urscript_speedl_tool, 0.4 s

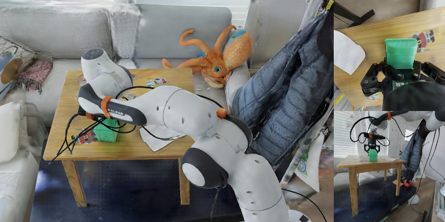R -221 923 739, 0 100 0, -99 1 13, 77. Camera 966, 1 76 66, 100 -1 0

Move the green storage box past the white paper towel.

speedl(in_tool([0.000, 0.000, -0.012, -0.02, -0.02, 0.01]), a=5)
rq_move(0)
